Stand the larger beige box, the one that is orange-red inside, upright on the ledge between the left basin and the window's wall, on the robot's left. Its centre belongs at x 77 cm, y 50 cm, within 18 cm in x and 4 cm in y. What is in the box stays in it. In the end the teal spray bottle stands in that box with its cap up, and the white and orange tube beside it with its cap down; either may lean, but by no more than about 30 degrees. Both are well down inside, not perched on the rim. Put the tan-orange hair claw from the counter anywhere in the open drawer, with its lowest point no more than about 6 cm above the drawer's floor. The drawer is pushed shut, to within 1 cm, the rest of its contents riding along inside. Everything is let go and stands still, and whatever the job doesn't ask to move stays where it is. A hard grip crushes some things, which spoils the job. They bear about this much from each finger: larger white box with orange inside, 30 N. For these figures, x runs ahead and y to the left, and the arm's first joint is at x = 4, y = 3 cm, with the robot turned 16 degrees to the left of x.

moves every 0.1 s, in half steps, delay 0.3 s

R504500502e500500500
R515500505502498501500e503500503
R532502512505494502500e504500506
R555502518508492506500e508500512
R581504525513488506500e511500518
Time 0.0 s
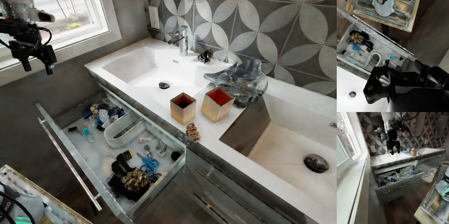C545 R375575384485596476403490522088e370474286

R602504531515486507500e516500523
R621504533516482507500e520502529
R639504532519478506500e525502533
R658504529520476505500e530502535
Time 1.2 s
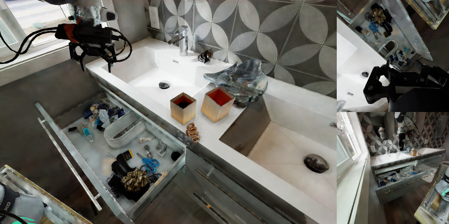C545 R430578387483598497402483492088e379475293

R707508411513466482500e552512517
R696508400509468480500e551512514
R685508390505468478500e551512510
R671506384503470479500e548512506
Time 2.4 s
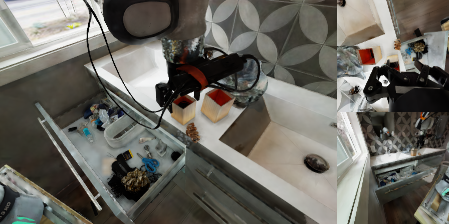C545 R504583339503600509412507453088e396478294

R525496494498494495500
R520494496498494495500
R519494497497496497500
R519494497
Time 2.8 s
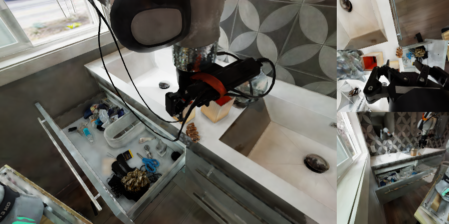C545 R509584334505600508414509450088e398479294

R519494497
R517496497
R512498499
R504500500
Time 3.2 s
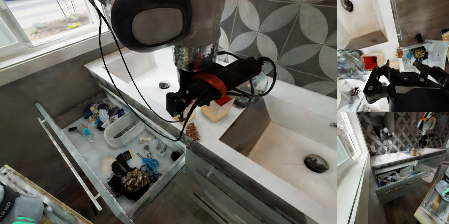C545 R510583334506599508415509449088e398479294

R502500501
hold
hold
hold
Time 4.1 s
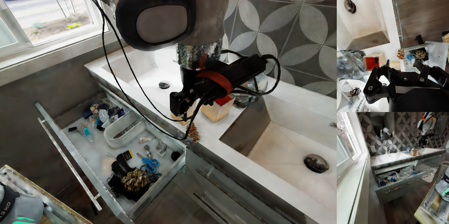C545 R512583333507599507415510448087e400479295

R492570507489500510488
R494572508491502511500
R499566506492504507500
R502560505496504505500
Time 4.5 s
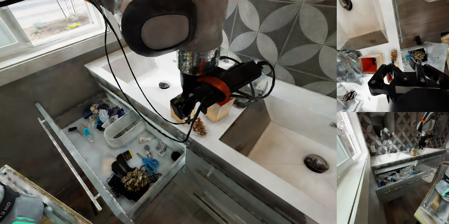C545 R511588334504600504416506446056e402480296

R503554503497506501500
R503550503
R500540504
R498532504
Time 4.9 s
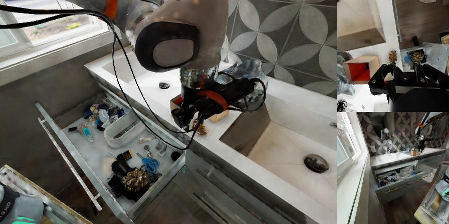C545 R510599334500600500417500445055e407483300

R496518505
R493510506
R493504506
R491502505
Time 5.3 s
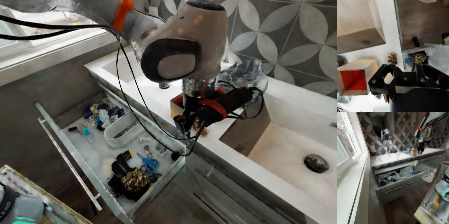C545 R511605334500600499417499445055e410485301

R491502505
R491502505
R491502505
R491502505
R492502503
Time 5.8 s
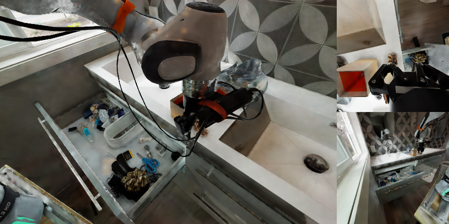C545 R511605334500600499416500445055e410485302

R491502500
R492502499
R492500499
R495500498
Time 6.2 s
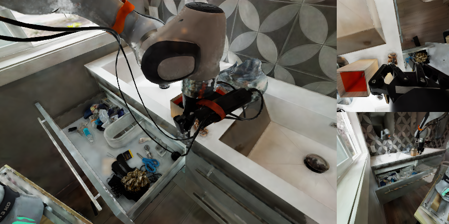C545 R511605335501600499415500447055e410485302

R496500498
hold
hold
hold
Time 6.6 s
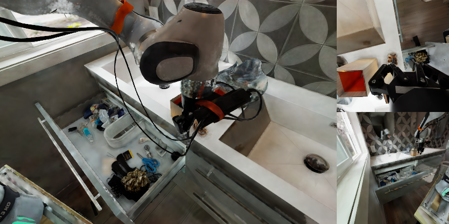C545 R510606335500600500415500447055e410485301

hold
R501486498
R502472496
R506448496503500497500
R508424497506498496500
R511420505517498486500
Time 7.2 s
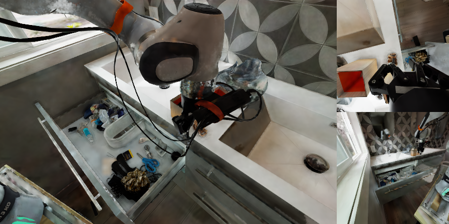C545 R510606334500600500415500447055e409485301

R511426514528498477500
R510444516530498472500
R507460514530498472500
R502474510523496478500
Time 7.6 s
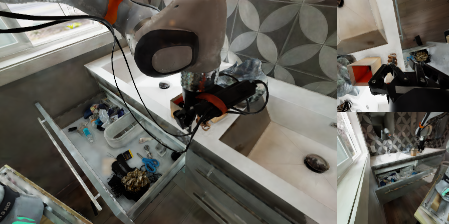C545 R512598335505600505415507448055e406483299

R503480508517496481500
R502484505510496487500
R502486505506496492500
R504488506502494495500
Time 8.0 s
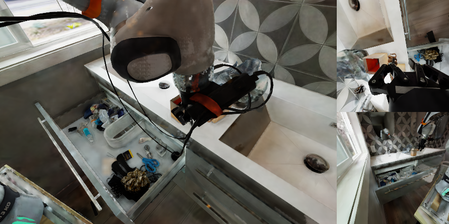C545 R514592337518597519416525452055e400480295

R505490504502494496500
R506490505502494496500
R507490503
R505492502
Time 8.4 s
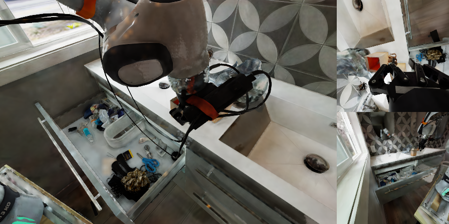C545 R513592337521596521417529452055e398479294

R505494502
R504496502
hold
hold
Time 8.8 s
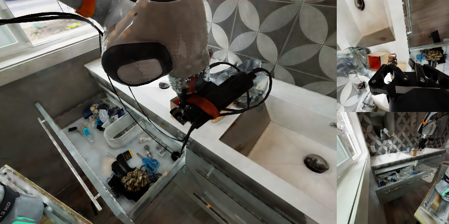C545 R514591337521595522418530451055e398479294

hold
R493498492
R483498484
R458496466499502502500
R433494448
R412494447500512504480
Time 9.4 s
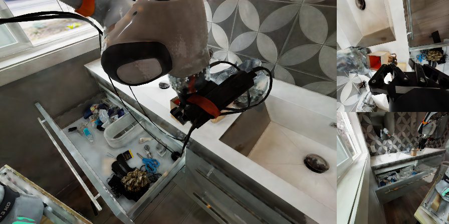C545 R514590337522595522419530450055e397478293

R397494451500522504480
R390500477500540509483
R386506499499556513492
R379512520496572518500
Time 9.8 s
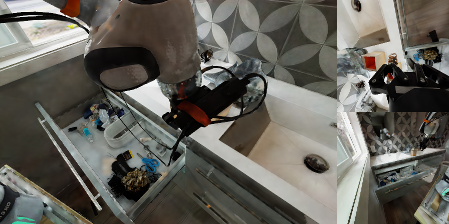C545 R507590332521595523417529453047e392477290

R376514532497582521500
R373516533497588521500
R373518528498592523500
R375520525497594525500
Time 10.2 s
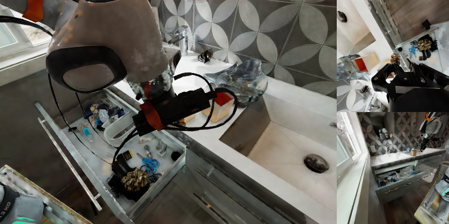C545 R491591334518596519405522478035e381474287

R378522522497596525500
R391532523498598523500
R400542527499602522500
R416556530503604519500
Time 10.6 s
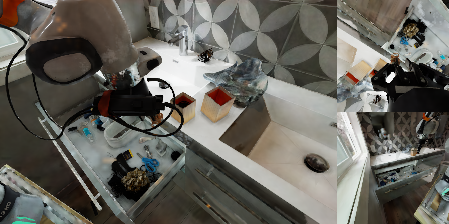C545 R473594342513598514403510523035e373474286

R430568534506606516500
R449576536508608512500
R461586537508608512500
R469590541508610510500
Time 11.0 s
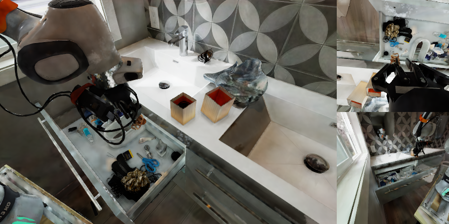C545 R459601348508599509426500567035e369474288

R471592544510610511500
R470594548510610511500
R470594548510608511500
R469596550510606511500
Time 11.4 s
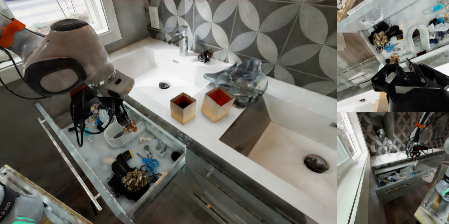C545 R452611354509599509471494596035e373474293

R468600551510608511500
R469604554510602511500e635542546
R471610555512598512500e632552562
R480628559510582511500e633570590
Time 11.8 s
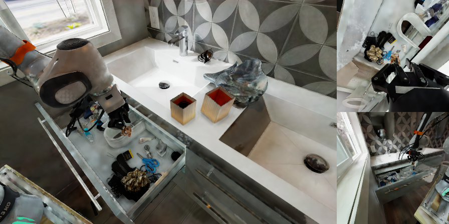C545 R448623359511599510521488597035e384476298

R486646560506568511500e626586620
R498664554502548510500e616604647
R509672548499528508500
R519656537497514503500
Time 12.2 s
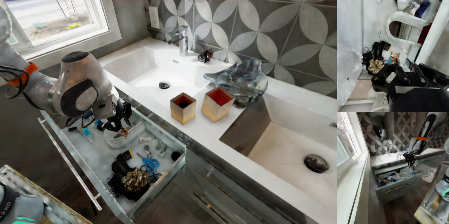C545 R444633365512599511556484581035e397481304

R524634529496506500500
R521608521
R519588517
R515568511
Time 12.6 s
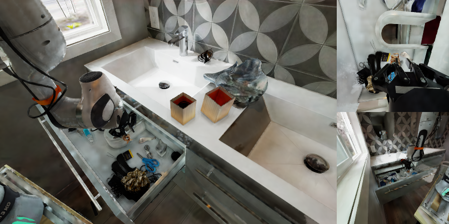C545 R443652372509599512569485571035e410493321

R512554508
R509538504
R506526501
R507518499
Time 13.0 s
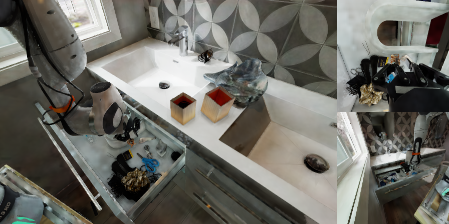C545 R445664375509599511569486571035e413502331

R506514496
R504514495
R505514494
R502514495
